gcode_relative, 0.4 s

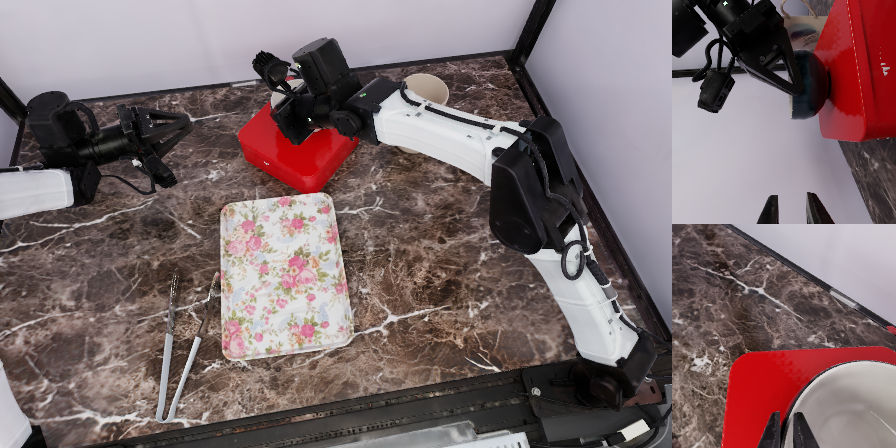R 527 17 126, 59 56 -59, 70 -72 1, 9. L 511 181 146, 27 -96 -6, 1 7 -100, 18. Camera -35 4 716, 48 -8 -88, -16 -99 0

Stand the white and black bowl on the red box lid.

T1 G91 G1 X0.3 Y0.3 Z0.0 A0.0 B0.0 C0.0 S0.0
T2 G91 G1 X0.0 Y0.0 Z0.0 A0.0 B0.0 C0.0 S17.5
